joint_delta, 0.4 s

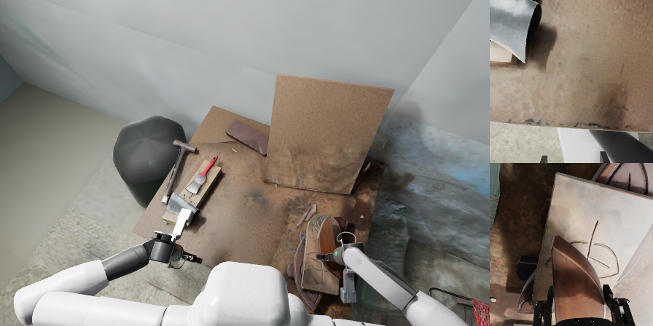R joints 103 95 -128 -133 -56 -46 51, 268 -302 137, 22 2 -97, -12 99 -1, 62. L joints -54 84 87 -134 -128 39 47, 227 228 106, 6 -19 -98, -17 -97 18, 69. Camera 18 25 1260, 49 1 -87, 7 -100 2

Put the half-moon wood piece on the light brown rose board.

R475478468518451540463480 L500500500500500500500501
